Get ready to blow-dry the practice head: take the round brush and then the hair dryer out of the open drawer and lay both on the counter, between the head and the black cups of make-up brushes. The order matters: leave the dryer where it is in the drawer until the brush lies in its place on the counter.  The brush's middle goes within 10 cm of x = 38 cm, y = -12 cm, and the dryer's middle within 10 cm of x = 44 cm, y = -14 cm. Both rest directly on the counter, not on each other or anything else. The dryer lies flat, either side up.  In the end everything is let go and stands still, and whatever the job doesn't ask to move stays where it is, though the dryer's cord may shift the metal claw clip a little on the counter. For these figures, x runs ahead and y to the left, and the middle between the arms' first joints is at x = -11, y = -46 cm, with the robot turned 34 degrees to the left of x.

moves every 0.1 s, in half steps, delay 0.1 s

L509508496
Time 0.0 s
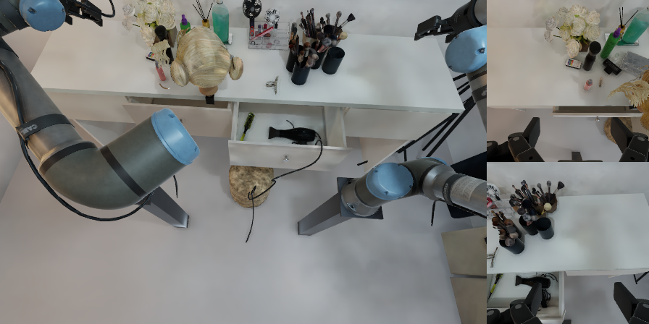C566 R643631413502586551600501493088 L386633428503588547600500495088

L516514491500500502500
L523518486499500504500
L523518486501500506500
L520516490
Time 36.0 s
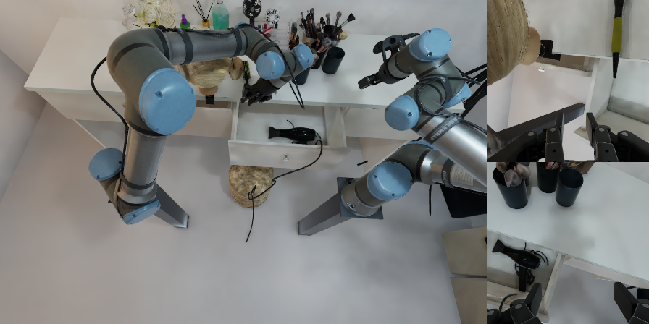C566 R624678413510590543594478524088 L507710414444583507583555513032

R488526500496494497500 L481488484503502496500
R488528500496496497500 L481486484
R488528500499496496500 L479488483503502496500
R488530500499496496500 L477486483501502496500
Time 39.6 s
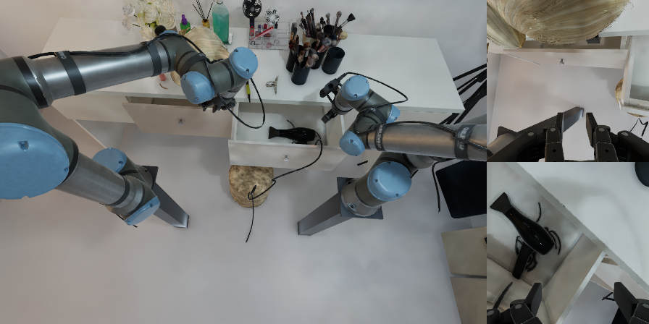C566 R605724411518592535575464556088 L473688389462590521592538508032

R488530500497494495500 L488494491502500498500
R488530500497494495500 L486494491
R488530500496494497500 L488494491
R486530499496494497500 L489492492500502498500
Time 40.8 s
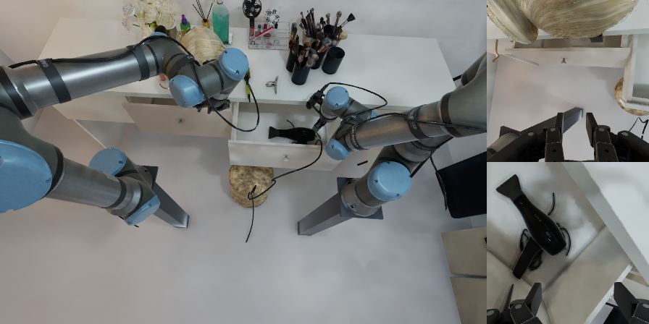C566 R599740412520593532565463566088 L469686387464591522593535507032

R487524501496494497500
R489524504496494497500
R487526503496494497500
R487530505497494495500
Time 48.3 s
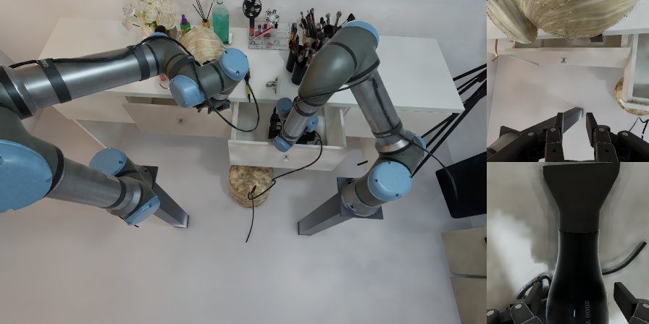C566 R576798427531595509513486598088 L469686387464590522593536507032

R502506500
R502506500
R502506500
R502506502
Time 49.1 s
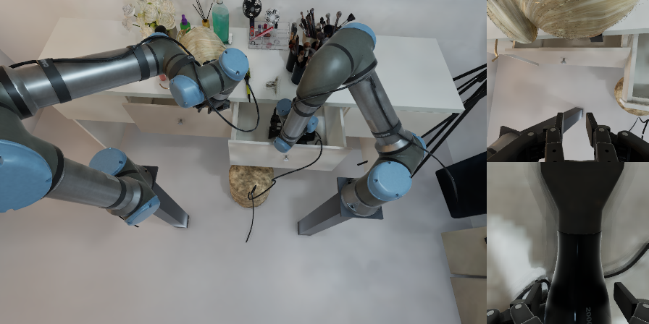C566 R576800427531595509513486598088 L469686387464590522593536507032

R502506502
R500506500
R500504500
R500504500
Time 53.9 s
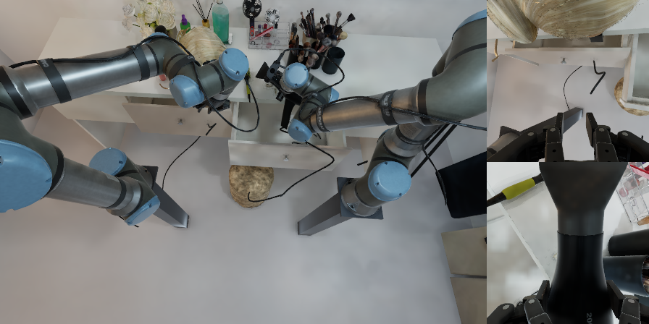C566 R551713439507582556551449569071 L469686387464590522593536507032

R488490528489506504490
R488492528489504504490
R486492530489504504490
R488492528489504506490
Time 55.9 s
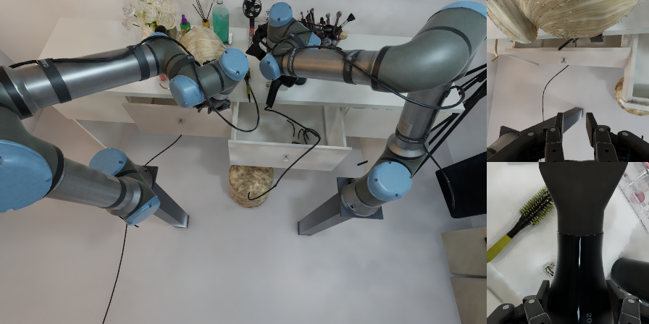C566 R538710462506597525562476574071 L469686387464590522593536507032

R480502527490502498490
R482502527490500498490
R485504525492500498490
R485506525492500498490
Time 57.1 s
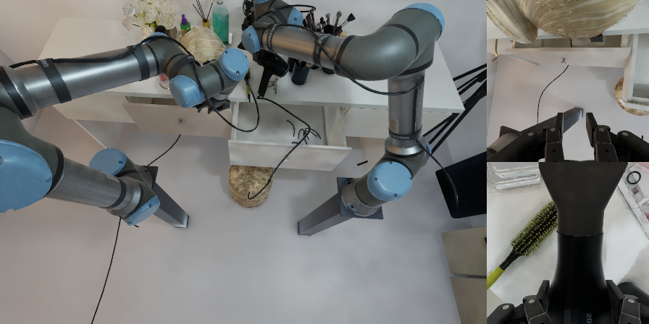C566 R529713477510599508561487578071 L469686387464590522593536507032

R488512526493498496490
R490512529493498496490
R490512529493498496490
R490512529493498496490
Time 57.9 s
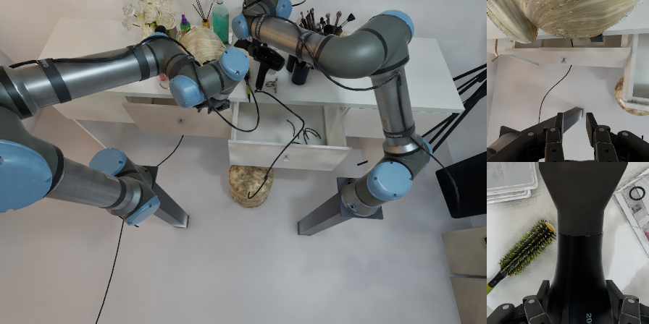C566 R526717486514599499559492580071 L469686387464590522593536507032

R502514529497498493490
R503514527497498493490
R503512525499498494490
R501512523499500494490
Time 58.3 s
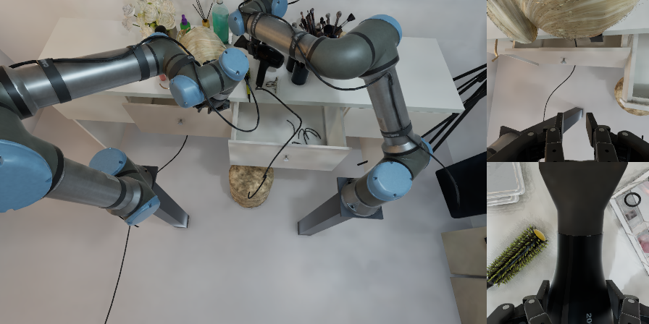C566 R526719491519598497558491581071 L469686387464590522593536507032

R501506515
R502510511
R503512507498500498490
R502516509
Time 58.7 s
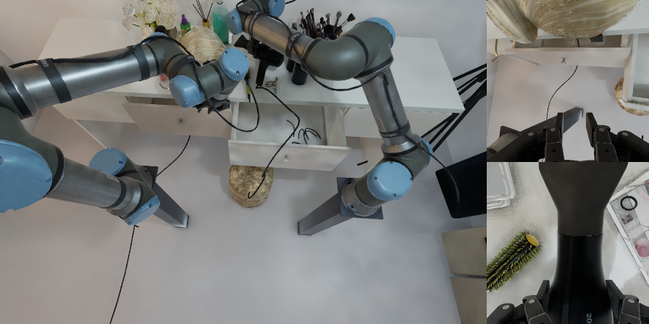C566 R526721493521598497558490581071 L469686387464590522593536507032

R503514507
R503514507500500498490
R503512507
R503512507
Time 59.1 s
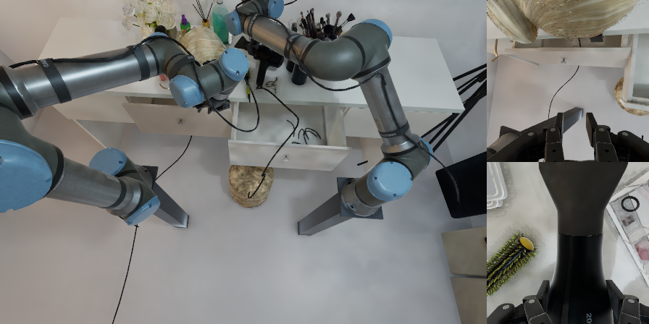C566 R526723495522597496558490581071 L469686387464590522593536507032

R501508504
R501510506500500498490
R501506504
R501506504
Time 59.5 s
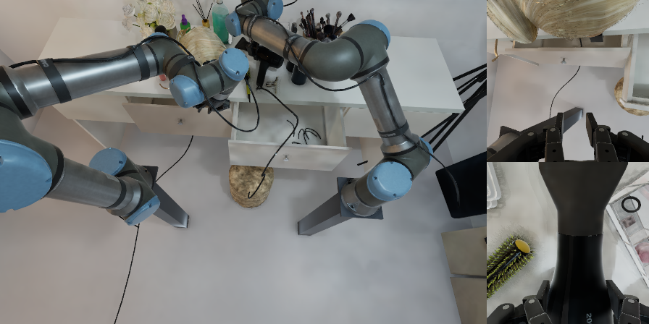C566 R527725495523597496558490581071 L469686387464590522593536507032

R500506500
R500506502
R500506502
R500506502
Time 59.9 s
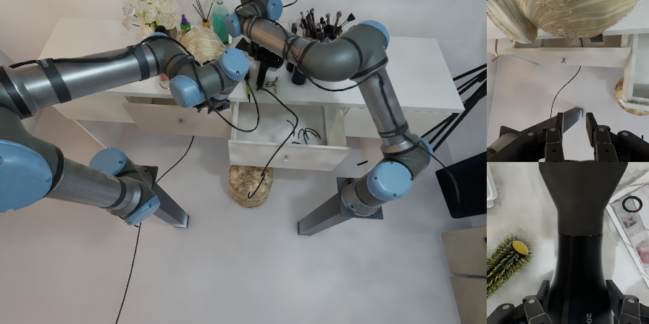C566 R527726495523597496558489581071 L469686387464590522593536507032

R500508502
R500506502
R500508502
R500508502
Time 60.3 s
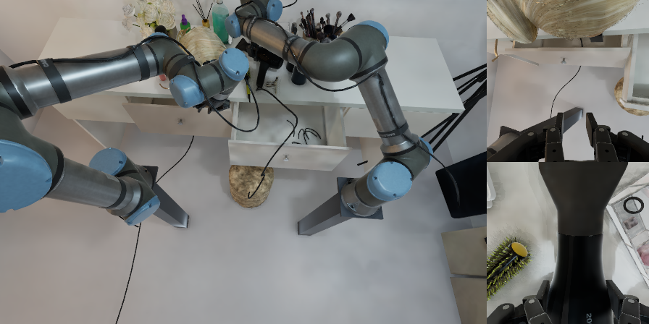C566 R527727496523597496558489581071 L469686387464590522593536507032

R500508502
R502508500
R502508500
R502506500
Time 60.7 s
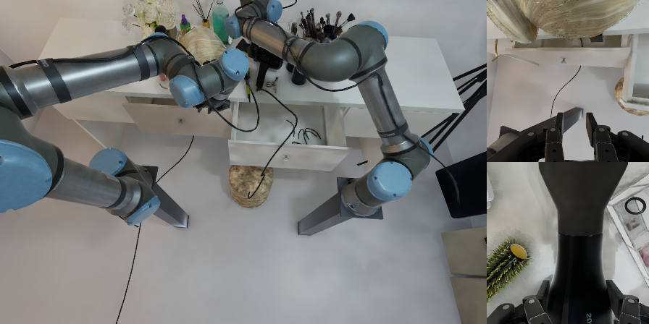C566 R527728496523597496558489581071 L469686387464590522593536507032

hold
hold
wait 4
R500500500500500498514
R500500500500500498512
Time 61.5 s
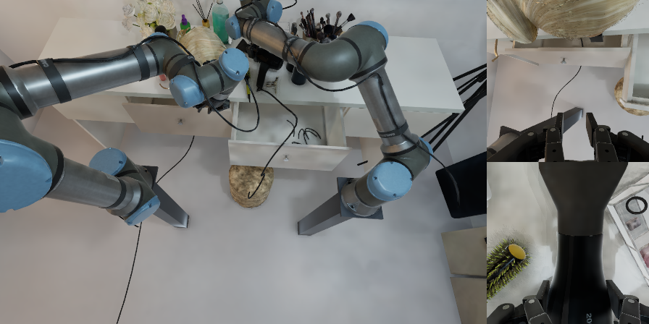C566 R527728496523597496558489581071 L469686387464590522593536507032

R500500500500500500512
R498500500500500500506
hold
hold
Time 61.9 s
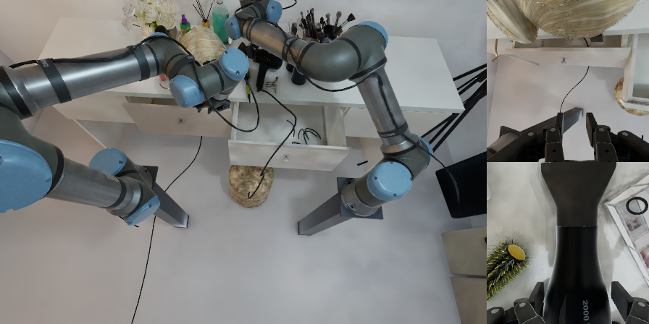C566 R527728496524597497558489581083 L469686387464590522593536507032

hold
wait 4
R496478499
R494456499500500502500
R513432488502504509500
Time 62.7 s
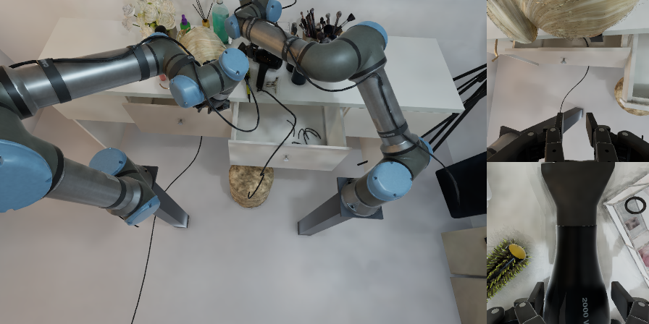C566 R527727496524597496557489581083 L469686387464590522593536507032

R531422478505510515500
R545410460512516519500
R541404449517520518500
R528396443520520514500
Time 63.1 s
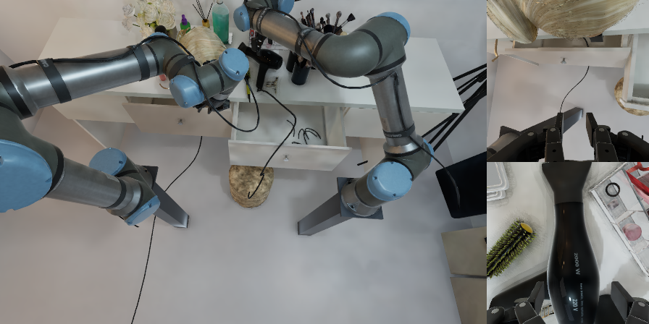C566 R531715492517599498562491578083 L469686387464590522593536507032

R513394448518518512500
R510404453516516510500
R518414455514514511500
R518428461512512511500
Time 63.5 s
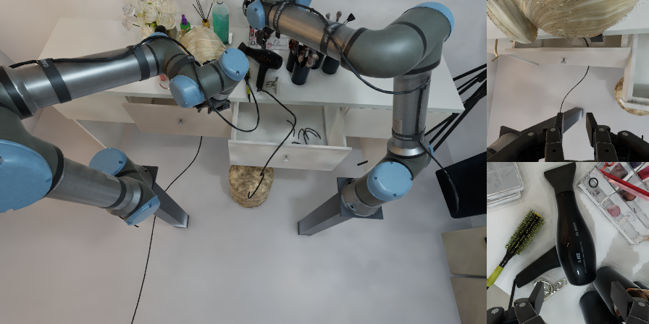C566 R536696481509599509573487567083 L469686387464590522593536507032

R514434464510512510500
R504460480507508506500
R502482492
hold
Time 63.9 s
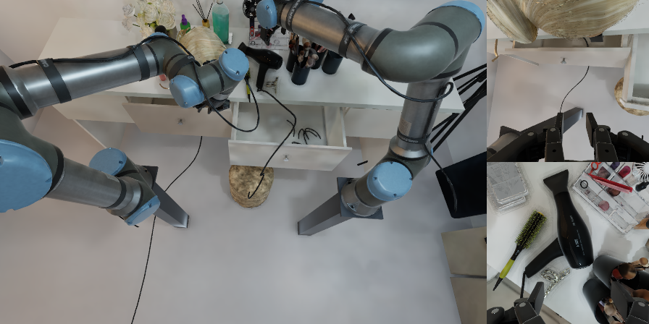C566 R538686475505599514578487562083 L469686387464590522593536507032

hold
hold
hold
hold
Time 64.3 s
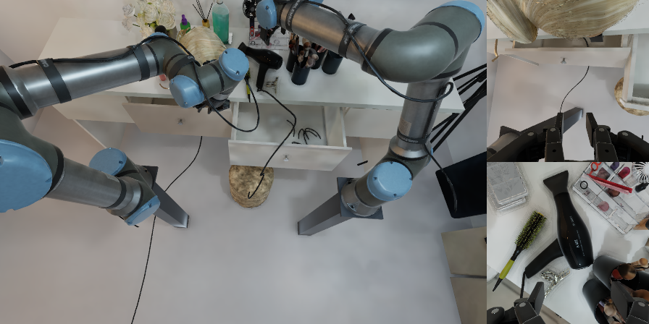C566 R538686476505599514577487562083 L469686387464590522593536507032

hold
hold
hold
hold
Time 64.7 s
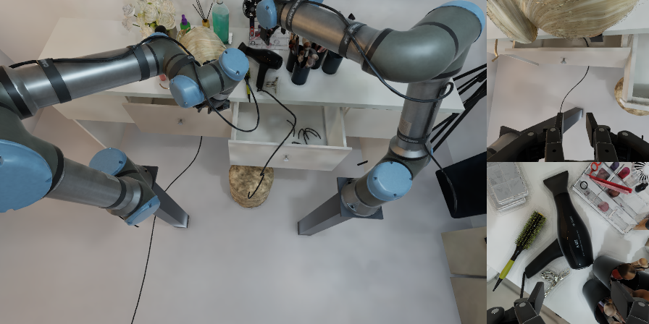C566 R538686476505599514577487562083 L469686387464590522593536507032

hold
hold
hold
hold
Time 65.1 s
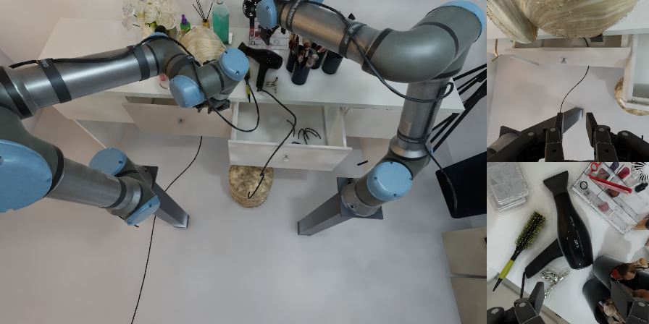C566 R538686476505599514577487562083 L469686387464590522593536507032

done
